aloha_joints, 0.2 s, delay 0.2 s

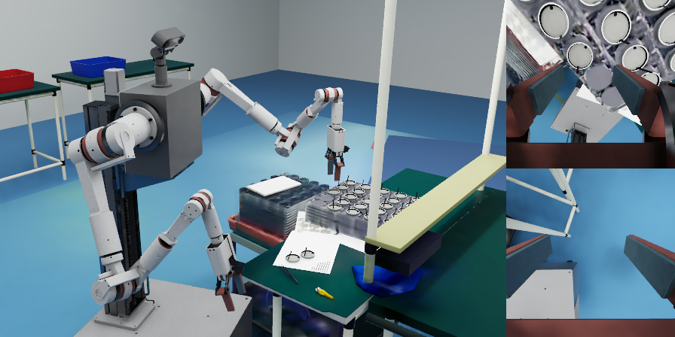R joints 113 -72 -82 -117 21 125 3, 454 -399 28, 28 1 -96, -2 -100 -2, 78. L joints -137 -73 127 -102 -48 127 -83, 588 334 155, 0 0 -100, 53 -85 0, 58. Torso joints 515. Base. Camera 899 -1635 902, -29 89 -34, 95 31 0
[-2.397, -1.270, 2.211, -1.789, -0.846, 2.210, -1.447, 0.74, 1.980, -1.265, -1.425, -2.038, 0.359, 2.184, 0.048, 1.00, 0.515, 0.000, 0.000, 0.000]

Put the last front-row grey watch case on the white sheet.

[-2.343, -1.220, 2.201, -1.794, -0.828, 2.158, -1.400, 0.75, 1.980, -1.265, -1.425, -2.038, 0.359, 2.184, 0.048, 1.00, 0.515, 0.000, 0.000, 0.000]
